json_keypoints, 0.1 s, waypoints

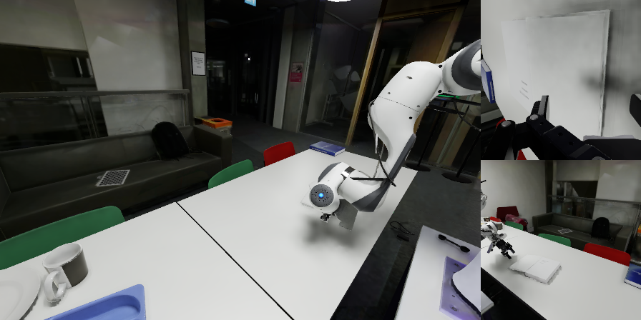R 464 -47 66, 14 -80 -59, -10 58 -81, 82. Camera 225 757 589, 66 -64 -39, -68 -73 4
{"arm": {"points": [447.7, 49.2, 136.5, 469.1, -76.1, 107.4, 459.1, -17.4, 25.0]}}

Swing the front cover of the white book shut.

{"arm": {"points": [448.8, 47.1, 127.5, 467.3, -68.0, 84.1, 461.0, -30.4, 31.0]}}
